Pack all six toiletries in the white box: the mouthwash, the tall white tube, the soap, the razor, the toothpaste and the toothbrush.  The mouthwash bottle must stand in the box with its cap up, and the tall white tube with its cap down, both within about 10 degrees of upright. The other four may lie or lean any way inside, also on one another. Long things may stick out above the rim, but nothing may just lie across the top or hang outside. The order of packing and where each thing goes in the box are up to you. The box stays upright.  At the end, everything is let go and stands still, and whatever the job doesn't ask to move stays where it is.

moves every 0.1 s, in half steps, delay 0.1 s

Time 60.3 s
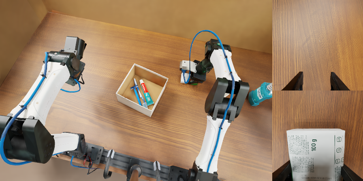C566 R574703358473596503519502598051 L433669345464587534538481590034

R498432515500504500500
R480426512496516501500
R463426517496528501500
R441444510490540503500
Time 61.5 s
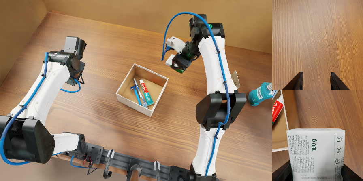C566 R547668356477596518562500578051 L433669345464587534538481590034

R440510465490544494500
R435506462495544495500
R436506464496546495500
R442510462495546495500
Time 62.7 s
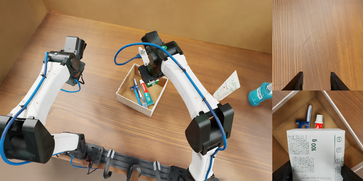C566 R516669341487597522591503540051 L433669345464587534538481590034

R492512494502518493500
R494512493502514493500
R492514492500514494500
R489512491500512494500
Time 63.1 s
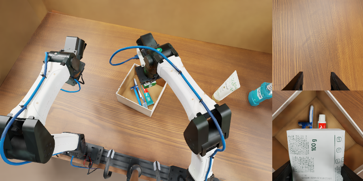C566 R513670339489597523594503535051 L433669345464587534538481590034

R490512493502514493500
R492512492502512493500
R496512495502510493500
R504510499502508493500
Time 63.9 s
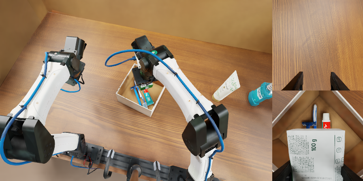C566 R511670338490597524595502530051 L433669345464587534538481590034

R504506499503504495500
R502504499
hold
hold
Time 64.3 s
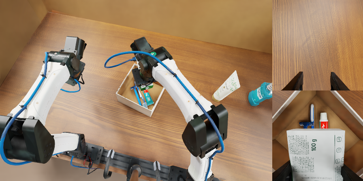C566 R512671338493597525596500529051 L433669345464587534538481590034

hold
R499516502
R499532504
R501546502
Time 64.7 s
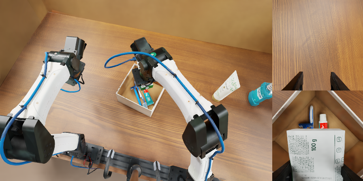C566 R511673339492596526596500528051 L433669345464587534538481590034

R502554499
R503556497
R503558497
R503564497
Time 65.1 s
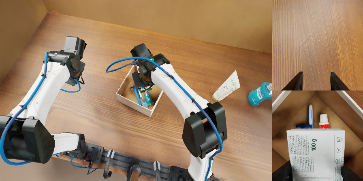C566 R511681339492596527596500528051 L433669345464587534538481590034

R503566497
R505554495493500498500
R503554495493500496500
R501554502493500498500
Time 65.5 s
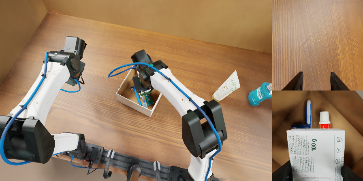C566 R511687339492596528596500528051 L433669345464587534538481590034

R502562499493500498500
R503564497491500496500
R505560495488500495500
R503556495488500495500
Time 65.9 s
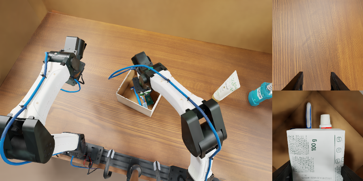C566 R511690340492595529596500528051 L433669345464587534538481590034

R503554497491500496500
R503556497491500496500
R505560495488500495500
R505562495488500495500
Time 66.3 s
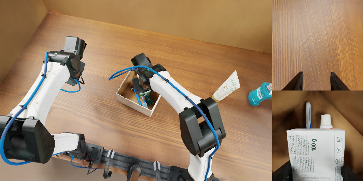C566 R511693340491595529596500528051 L433669345464587534538481590034

R505556495491500496500
R505548495491500496500
R504542493491500496500
R505540495491500496500
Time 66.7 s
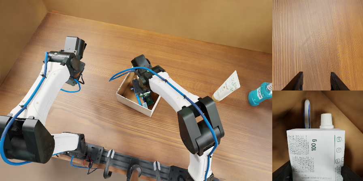C566 R511695340492595529596500528051 L433669345464587534538481590034

R505540495491500496500
R505538495491500496500
R503532495491500496500
R503518497493500498500
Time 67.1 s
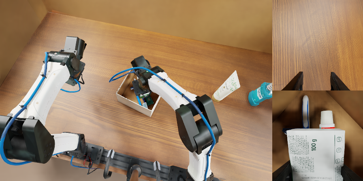C566 R511699340493596526596499528051 L433669345464587534538481590034

R502506499
hold
hold
hold
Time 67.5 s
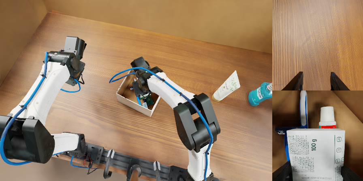C566 R511700339494597525596499528051 L433669345464587534538481590034

R499496502
R497496505
R497498505
R497498505
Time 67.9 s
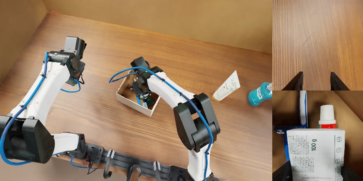C566 R512700339494597524596499528051 L433669345464587534538481590034

R499498502
hold
hold
R499498502502500501514
R499498502502500501513
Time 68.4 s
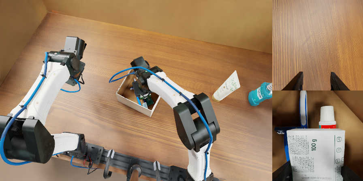C566 R511700339494597524596499528055 L433669345464587534538481590034

R499498502502500501508
hold
hold
hold
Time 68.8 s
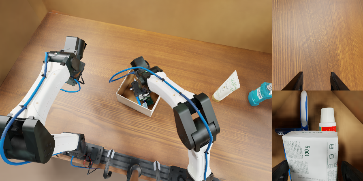C566 R511700340494597525596499528063 L433669345464587534538481590034

R499484502
R496470507
R494446510
R493430512
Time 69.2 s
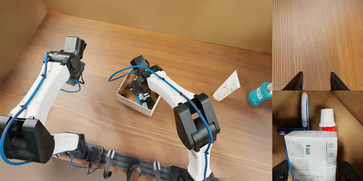C566 R511696340494597524596499528063 L433669345464587534538481590034

R498422507
R499418504
R514412498507502502500
R529406494509502502500
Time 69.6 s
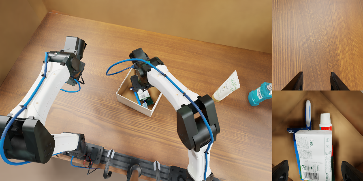C566 R511688340495597522596499528063 L433669345464587534538481590034

R548406486513504503500
R565410486518506503500
R575426477515506502500
R581446471510504499500
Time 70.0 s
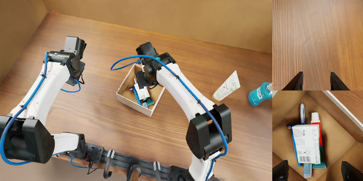C566 R519674338493595529597500524063 L433669345464587534538481590034

R581458471510504497500
R579462471510504497500
R579460471510502497500
R580460473510502499500
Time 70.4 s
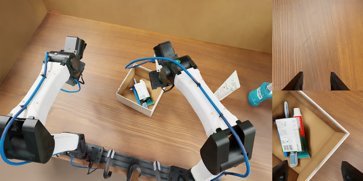C566 R532668335495594534598498520063 L433669345464587534538481590034

R582462473510502499500
R554476479508500498500
R552478477508500498500
R559480475508500500500
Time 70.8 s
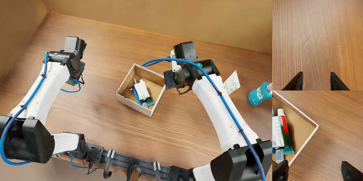C566 R543663333497592539599497516063 L433669345464587534538481590034

R575474471508502500500
R554476479508500500500
R550478478506498500500
R557482474506498500500
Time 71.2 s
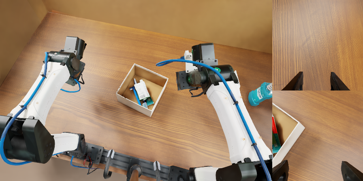C566 R555658331498590544599496513063 L433669345464587534538481590034

R570478470509500502500
R549482474506498500500
R545482477506498500500
R553486475507498502500
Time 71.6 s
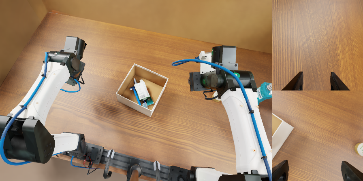C566 R565654329499588548599496509063 L433669345464587534538481590034

R569480470507500502500
R545484475507498502500
R541484476507496502500
R549484476507496502500
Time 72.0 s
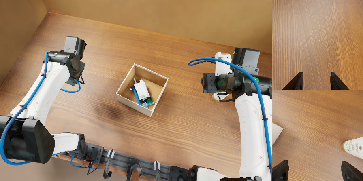C566 R576651326500586552600497506063 L433669345464587534538481590034

R567480471509498504500
R542484478507496502500
R538480479509494502500
R546476479511496503500
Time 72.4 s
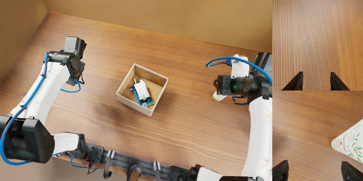C566 R587650324500584554600498503063 L433669345464587534538481590034

R558472477511498503500
R553472483513496503500
R541474491513494501500
R531482493509494502500
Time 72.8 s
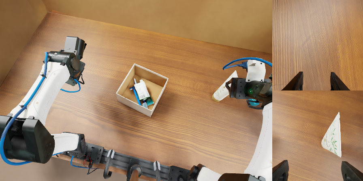C566 R599647320502581559600499499063 L433669345464587534538481590034

R526486497507494502500
R515492500505494503500
R510494499503494503500
R510494499503496503500
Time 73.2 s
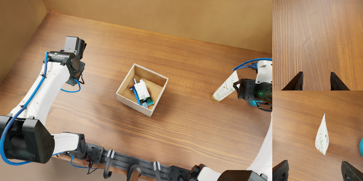C566 R603646319501579561600499499063 L433669345464587534538481590034

R514494498
R512496499
R512496499503498503500
R512496497
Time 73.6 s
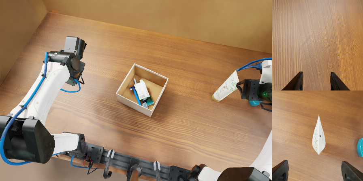C566 R606646319501579562600499499063 L433669345464587534538481590034

R508494498
R502494501
R496496501
R496498501
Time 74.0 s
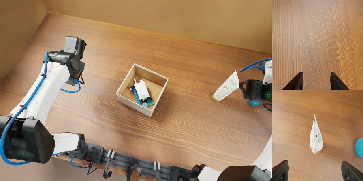C566 R607645319501578562600499499063 L433669345464587534538481590034

R496498499
R496498499
hold
hold
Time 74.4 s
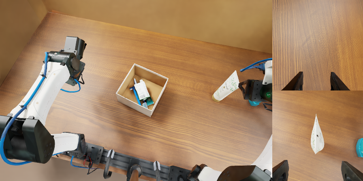C566 R607645319500578562600500499063 L433669345464587534538481590034

hold
hold
hold
R500518516
R501536533501504502500
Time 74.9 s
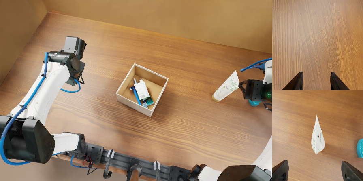C566 R607645319500578563600500500063 L433669345464587534538481590034

R500560546
R489582543495506505500
R486584533491506507500
R490574524489508505500
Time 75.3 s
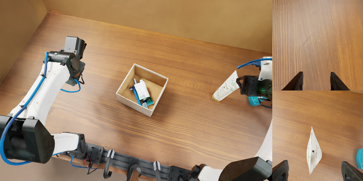C566 R608652327501575566600499500063 L433669345464587534538481590034

R493562519491506505500
R494556514492506502500
R493552510492506502500
R491546507492504502500
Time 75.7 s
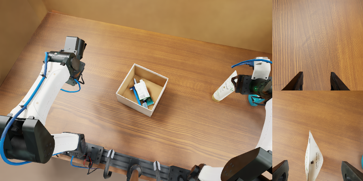C566 R608657331501576565600500498063 L433669345464587534538481590034

R491542507492504502500
R491540507492504502500
R491542507492504502500
R491542507492504502500
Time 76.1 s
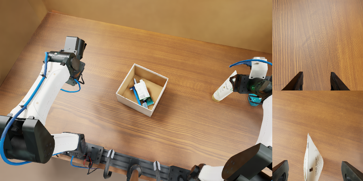C566 R609660333501576565600500498063 L433669345464587534538481590034

R493540504492504502500
R492536500494504502500
R491530498494502502500
R489528497492502502500
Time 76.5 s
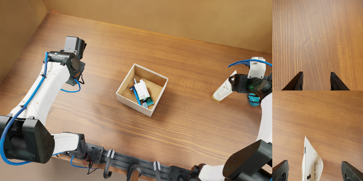C566 R609662334501576565600500498063 L433669345464587534538481590034

R489526497494502502500
R491524496494502500500
R489524497494502500500
R493520496494502502500
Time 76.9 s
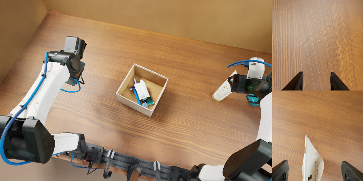C566 R608663333501577564600501498063 L433669345464587534538481590034

R497512497
R499506498
hold
hold
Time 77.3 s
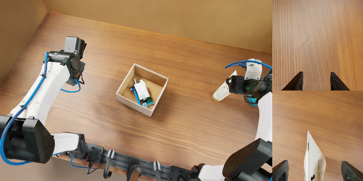C566 R608665333501578563600501497063 L433669345464587534538481590034

hold
hold
R500500500500500500492
R500500500500500500492
R500500500500500500484
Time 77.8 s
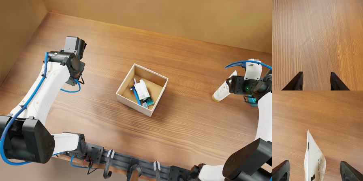C566 R608665333501578563600501497056 L433669345464587534538481590034

R500500500500500500484
R500500500500500500484
R500500500500500500484
R500500500500500500484
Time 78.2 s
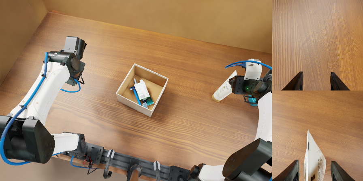C566 R608665333501578563600501497031 L433669345464587534538481590034

R500500500500500500484
R500500500500500500484
R502500499500500500487
R502498499500500500489
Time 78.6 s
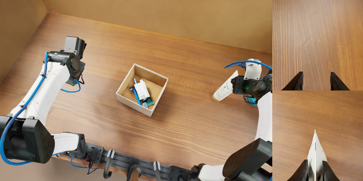C566 R607665333501578563600501497016 L433669345464587534538481590034

R502498499500500500489
R502498499500500500494
R502498499500500500494
R505482509502500499494
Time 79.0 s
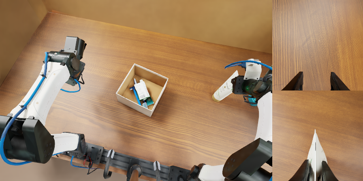C566 R607665333501578563600501497015 L433669345464587534538481590034

R509466516
R507442519
R503418518
R480396516509500495490
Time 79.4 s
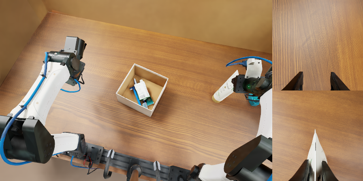C566 R608664333499582558600504496015 L433669345464587534538481590034

R459378518514498492490
R424376511517498493490
R402370500519498493490
R403366496521500492490
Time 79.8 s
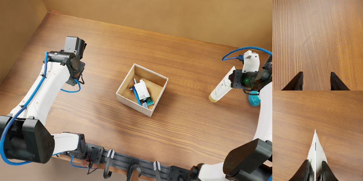C566 R597656333497584555600504499015 L433669345464587534538481590034

R416368497523502492490
R433384498521506492490
R435396498519506495490
R432400496519506495490
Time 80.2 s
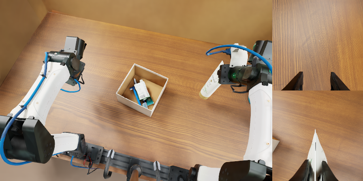C566 R582647333497583556600503501015 L433669345464587534538481590034

R431396497519506495490
R428392495522506496490
R428392495522506496490
R428396495522508496490
